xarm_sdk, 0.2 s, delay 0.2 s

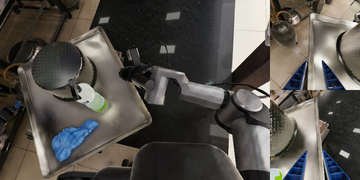R 489 161 218, 54 57 -62, 46 -82 -34, 35. L 305 707 215, 72 21 -66, 47 -85 25, 36. Camera 145 5 906, 32 14 -94, 4 -99 -14
right.set_servo_cartesian([489.0, 160.9, 217.8, -151.1, -44.8, 8.3])
right.set_gripper_position(296)
left.set_servo_cartesian([304.7, 707.2, 214.7, 159.4, -45.4, 43.7])
left.set_gripper_position(300)

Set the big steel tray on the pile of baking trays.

right.set_servo_cartesian([489.2, 159.7, 216.1, -151.4, -44.6, 8.3])
right.set_gripper_position(304)
left.set_servo_cartesian([302.9, 707.1, 212.7, 159.7, -45.0, 43.6])
left.set_gripper_position(301)
